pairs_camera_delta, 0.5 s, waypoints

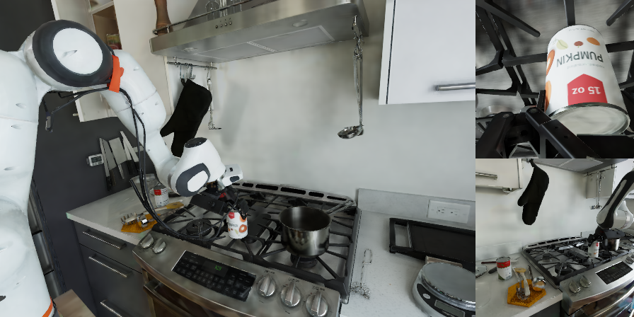R -3 212 877, 36 76 54, -76 -11 64, 75. Camera 546, -7 -97 -24

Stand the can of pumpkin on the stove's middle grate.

position x=+5 y=+4 z=+5 rotation rx=+0.6 ry=+0.1 rz=-0.8 grip=-41
